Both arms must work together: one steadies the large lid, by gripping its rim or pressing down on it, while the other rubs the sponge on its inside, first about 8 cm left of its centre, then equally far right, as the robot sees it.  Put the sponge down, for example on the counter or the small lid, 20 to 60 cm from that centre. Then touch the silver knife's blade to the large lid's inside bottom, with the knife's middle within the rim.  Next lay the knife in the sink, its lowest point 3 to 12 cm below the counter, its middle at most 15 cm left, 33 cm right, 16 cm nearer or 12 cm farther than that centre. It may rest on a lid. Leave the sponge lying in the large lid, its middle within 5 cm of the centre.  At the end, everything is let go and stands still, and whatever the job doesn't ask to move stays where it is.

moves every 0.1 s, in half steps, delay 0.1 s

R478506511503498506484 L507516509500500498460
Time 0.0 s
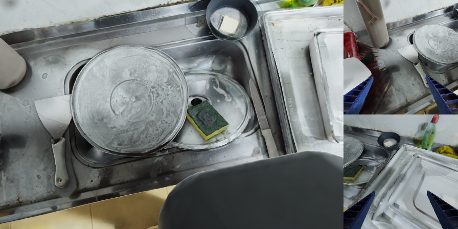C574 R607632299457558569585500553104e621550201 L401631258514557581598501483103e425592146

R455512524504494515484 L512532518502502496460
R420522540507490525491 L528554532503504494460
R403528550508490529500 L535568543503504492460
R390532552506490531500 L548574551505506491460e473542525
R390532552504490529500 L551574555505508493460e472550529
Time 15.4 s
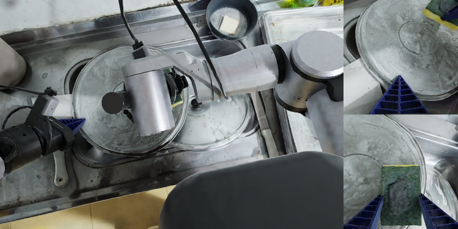C574 R498672316502591542591481537065e558599294 L442679297550568553582483446000e396611199

R594484442466502516490e632484505 L497510494
R605498439464504514490e640490492 L495492493
R602494441466504514490 L495474491
R575524453474502511490 L489462489
R546552472485502508490 L488458486
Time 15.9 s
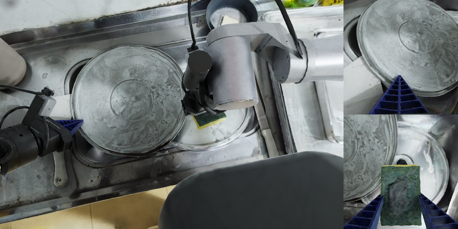C574 R523670302493599514593501536064e589597293 L441676296549569552582482446000e396608198

R516560482491500505490 L484464484
R505556495 L484468484
R494540499 L489482491
R496528501 L496494498
R494512503e499518496
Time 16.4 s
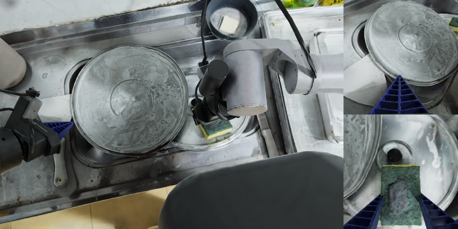C574 R528683299491599508594506535064e596603290 L438669292549569553582482446000e395601194

R496502501e500512498
R496498501
R496496501
R496498501
R496498501
R496498501
R496498501
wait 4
R500500500500500500517 L487488488503496504540
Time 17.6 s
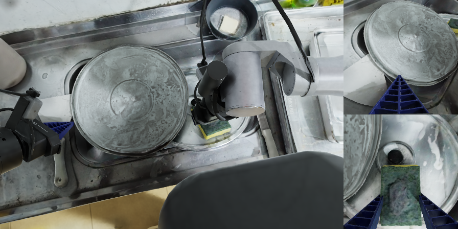C574 R527684299490599508593506535065e596605290 L438669292549569553582482446000e395601193

R500500500500500500517 L473478474507490507540
R502476500500500500514 L465470461509486507540
R502452498 L461468457511486507540
R521422491503504492500 L459464456513486508540
R539408479502506484500 L457464456513484510540
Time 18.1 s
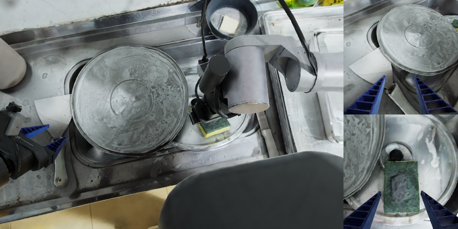C574 R528677298492599508594505534080e596601290 L430662285540567562588492453065e398596180

R567428464504508470500 L463470461511486507530
R591456451505512458500 L472476468509490505516
R600472442504514454500 L484488484504494502505
R598474444502514454500 L495496493
R574480459500508466500e479460507
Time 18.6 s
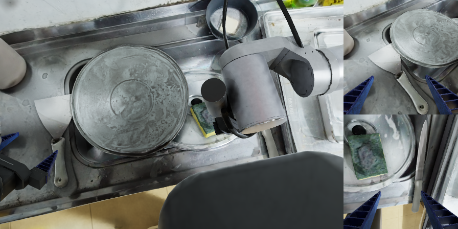C574 R549663287524597510594474522080e593592293 L423656278530564570592500461102e406598165

R548488472501504478500e483456506
R526492489504504488500
R511498495
hold
R504500499
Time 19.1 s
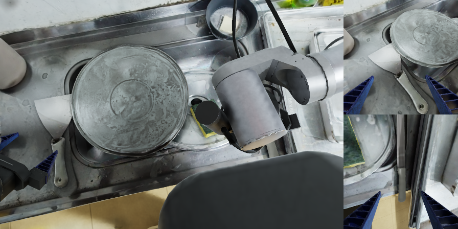C574 R557661282538592509590461518080e590587294 L423656277530564570592499461102e406598165

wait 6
R508516499502498496460
R517532496503496494460
R521542493503496494463
R521544495504498497482e494494501
R521546497502498496493e496486501
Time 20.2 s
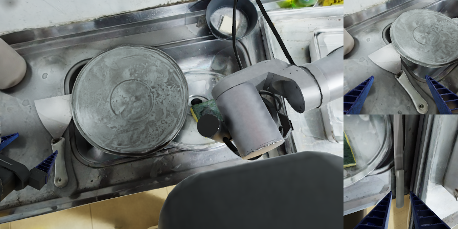C574 R560667282540591512589458519034e590589294 L423656277530564570592499461102e406598165

R522542505
R518538502
R514532502
R512526504e498486500
R510524503e494478501
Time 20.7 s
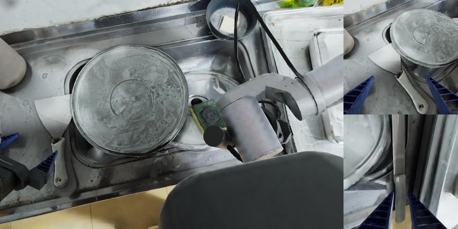C574 R565677282542590513588457519030e591590293 L423656277530564570592499461102e406598165

R507512505
R502504502
R500500500
hold
hold
R498500500500500500471
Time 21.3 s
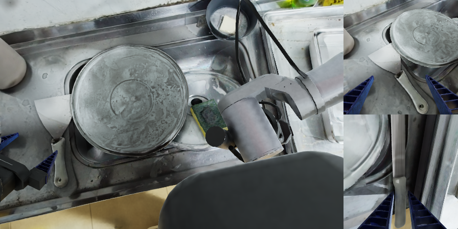C574 R566678282542590513588456519029e590587294 L423656277530564570592499461102e406598165

R498500500500500500471
R498500502500500500478
R500500502500500500478
R500500500500500500478
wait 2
R494478499
R488456498
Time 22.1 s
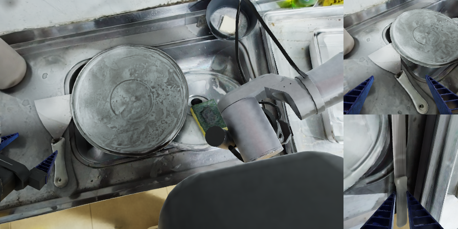C574 R566678282542590513588456519024e589586294 L423656277530564570592499461102e406598165

R465428504498494504490
R447412505495490505490e472432498
R413444519489478511490e449450504
R390480526482468512490
R382498525478468513490
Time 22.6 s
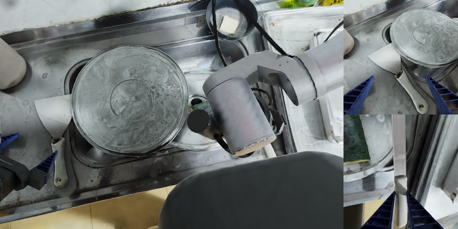C574 R552663283537592510586462534024e582577294 L423656277530564570592499461102e406598165

R382502525478466513490
R382504525478468513490
R382504523476468513490
R382504525476468513490
R382506523478468513490
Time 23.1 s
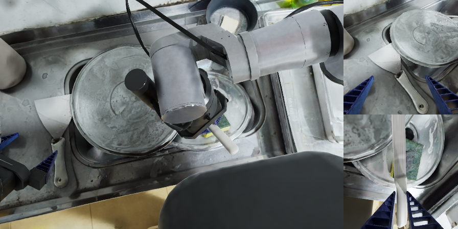C574 R522664289525597500572482567024e563581295 L423656277530564570592499461102e406598165

R398512521478472513490
R415518517480474512490
R454526510487484506490e461514489
R486530502494494503490e484508496
R503528504
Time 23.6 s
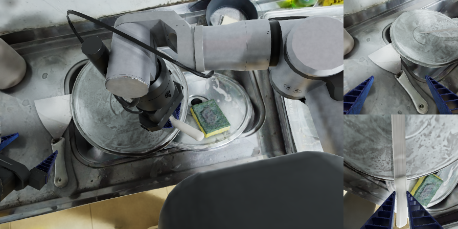C574 R502669292517598489555500583024e548587293 L423656277530564570592499461102e406598165

R502524500
R500514500
R502506500
R502500502
hold
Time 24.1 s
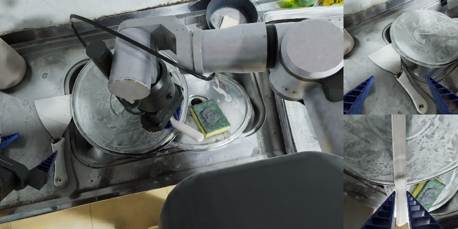C574 R502672292517598489555500583024e548588293 L423656277530564570592499461102e406598165

R500508502
R500514502
R502512500
R502506500
hold
hold
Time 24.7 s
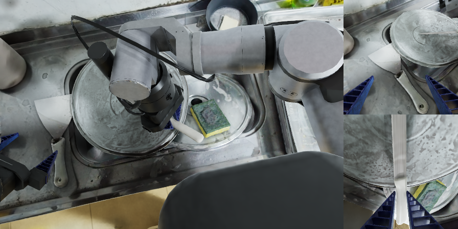C574 R502674292517598489555500583023e549589293 L423656277530564570592499461102e406598165

hold
R502478500501500504490
R502454500505500507490
R534446502505512505490
R570452503506524501490
R602476509505534495490
R613496502501538490490
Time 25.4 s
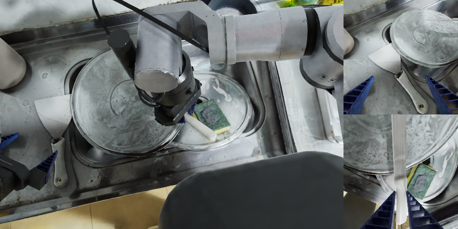C574 R513665294514599491566497575023e561583295 L423656277530564570592499461102e406598165

R619508503498540488490
R618506505499540490490
R614512511498540488490
R609520514496540487490
R569544527488528486490
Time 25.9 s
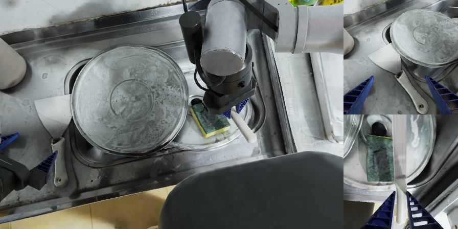C574 R542666297520597485588489547023e582582295 L423656277530564570592499461102e406598165

R533562541481516488490e470558510
R500570544479508491490
R492570549481506491490
R487552539489504494490
R492536527495506495490
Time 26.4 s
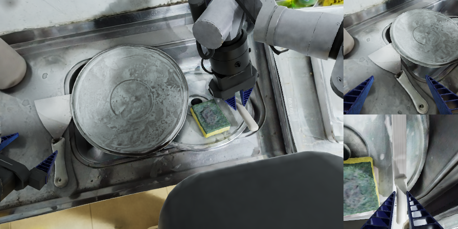C574 R547682307526591468591488541023e573595296 L423656277530564570592499461102e406598165

R495524522
R494520517
R496518518
R496518516
R499510510
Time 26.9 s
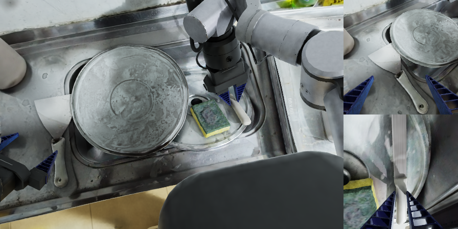C574 R545688312527590466591488539023e563601295 L423656277530564570592499461102e406598165

R499502504e490494501
hold
hold
hold
hold
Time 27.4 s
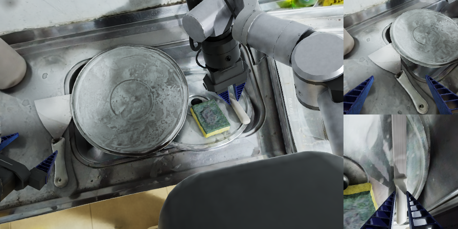C574 R545689313527590466591487539023e561601295 L423656277530564570592499461102e406598165

hold
hold
R500500500500500500514
R500500500500500500514
R500500500500500500512
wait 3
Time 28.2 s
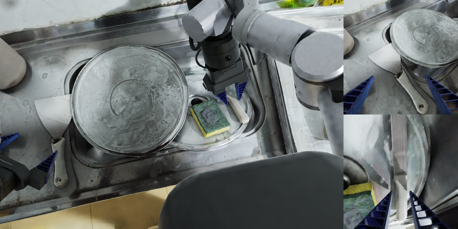C574 R545689313527590466591487539036e563600295 L423656277530564570592499461102e406598165

hold
R501474496505500507500
R501448492510500513500
R487414478519500523500
R469398462524500529500
R436422445526498532500
R410456434524498529500
